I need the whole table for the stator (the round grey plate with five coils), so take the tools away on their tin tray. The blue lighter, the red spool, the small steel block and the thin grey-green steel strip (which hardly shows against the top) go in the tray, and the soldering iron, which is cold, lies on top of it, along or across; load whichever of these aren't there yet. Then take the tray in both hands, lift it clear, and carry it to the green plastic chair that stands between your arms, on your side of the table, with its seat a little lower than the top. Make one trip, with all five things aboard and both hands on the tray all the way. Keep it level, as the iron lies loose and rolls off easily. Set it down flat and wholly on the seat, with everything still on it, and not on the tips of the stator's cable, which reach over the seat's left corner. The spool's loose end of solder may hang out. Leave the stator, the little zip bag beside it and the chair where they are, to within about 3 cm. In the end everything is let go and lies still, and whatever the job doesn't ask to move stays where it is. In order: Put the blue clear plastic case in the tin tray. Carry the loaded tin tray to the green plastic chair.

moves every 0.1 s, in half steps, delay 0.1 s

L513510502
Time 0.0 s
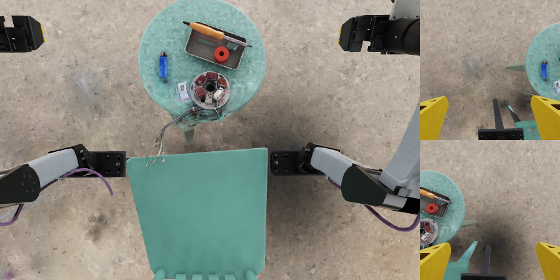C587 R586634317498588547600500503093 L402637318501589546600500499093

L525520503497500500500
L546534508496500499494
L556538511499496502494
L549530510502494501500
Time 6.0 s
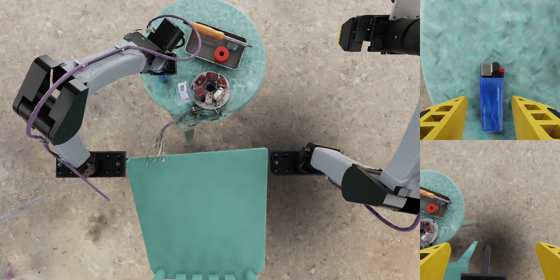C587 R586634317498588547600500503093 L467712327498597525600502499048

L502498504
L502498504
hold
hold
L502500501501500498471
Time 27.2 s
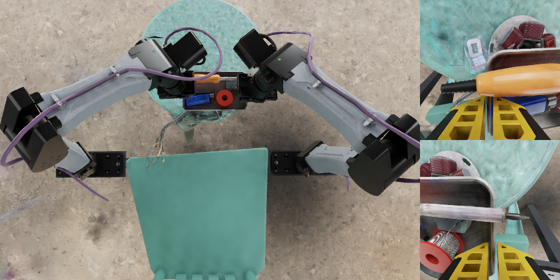C587 R529687292483598495599517500005 L487689296517599500599483500005

R500472438507502507496 L492464445513498495497
R500474441507502507496 L492466445512498494497
R499476433505502506496 L492470438512500494497
R500478414505502506496 L491472420510498493497
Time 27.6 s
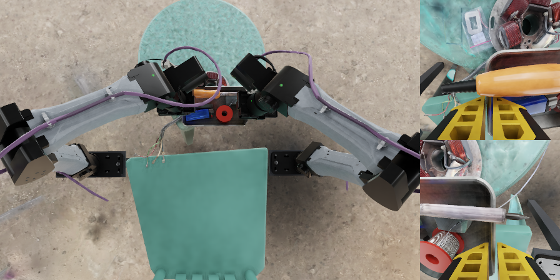C587 R528686280483598496599517501005 L487688285515599501599485500005

R501476437504502508496 L493468444510498493497
R502478438504504508496 L492468445510498493497
R500480431504504508496 L494472439510500493497
R500480414504504508496 L490472421510498493497
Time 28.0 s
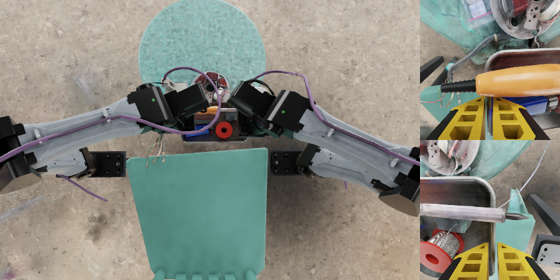C587 R528686269483599497599517501005 L486688273514599502599486500004

R501480437503504507496 L493470444510498490497
R501480440503504507496 L494472447510498490497
R497482434501504508496 L493472441510500490497
R499482416501504508496 L490472424510498490497
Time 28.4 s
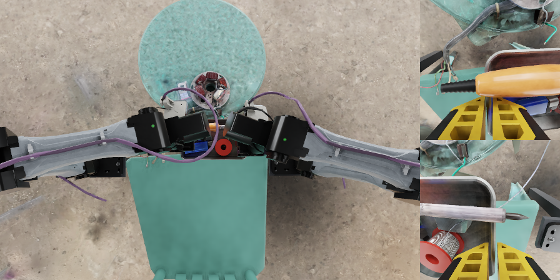C587 R528685257484599498599516501005 L486688262514599503599486499004

R500482441501504508496 L493472448508498489497
R500486441500504510496 L493476451510498490497
R498492437500504510496 L494480447510500490497
R499496426500504510496 L494484437510498490497
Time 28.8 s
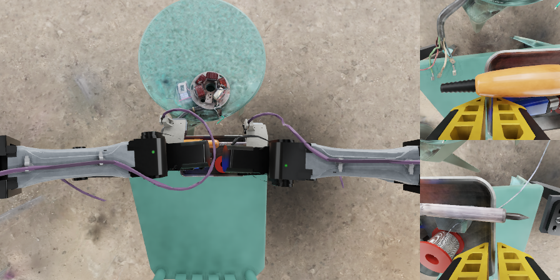C587 R528686244484599498599516502005 L486688248514599503599486500004

R497510424500504510496 L492498435508498489497
R497524429501504508496 L491512440510498490497
R497526446500504507495 L491514457510498490497
R497540459501504506495 L493530468510498493497
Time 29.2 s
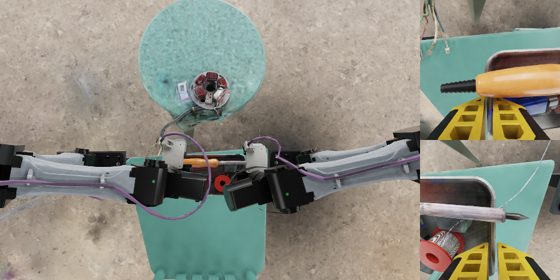C587 R527689233482598498598518502005 L485691237515599503599485500005

R502556470499504504495 L496548478510498493497
R502570480 L497564490510498493497
R502574487 L497568498509500491497
R502574494 L495566507509500494497
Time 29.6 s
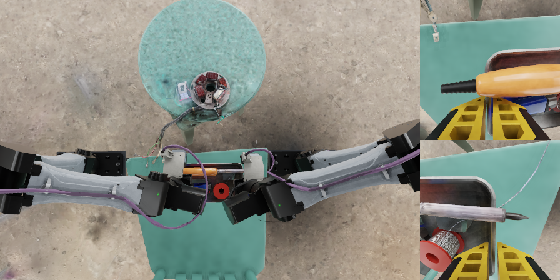C587 R527700229481598499598519502005 L485702233516599504599484500005

R503570495 L494562508509500494497
R503548495 L494540508509500494497
R502540497 L494534508509500494497
R502536497 L493530510509500494497
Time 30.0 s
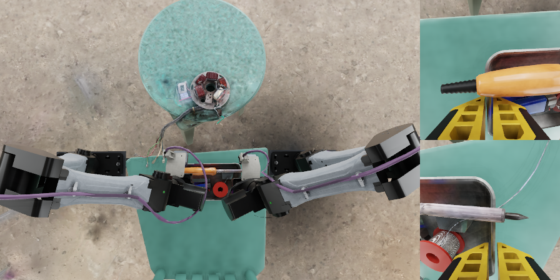C587 R527711229481598499598519502005 L485713233517599503599483500005

R504538498 L493532510509500494497
R504528498 L493522510509500494497
R504522498 L493516510508500496497
R504520498 L493512510510500497497
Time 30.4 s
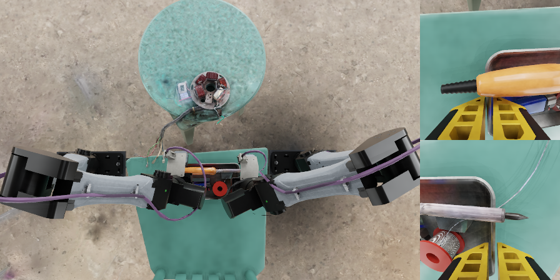C587 R527716229481598499598519502005 L485718233517598503599483500005

R504520498 L493514510510500497497
R504516498 L491510509510500497497
R505514496 L493508510510500497497
R505514496 L491508509510500497497
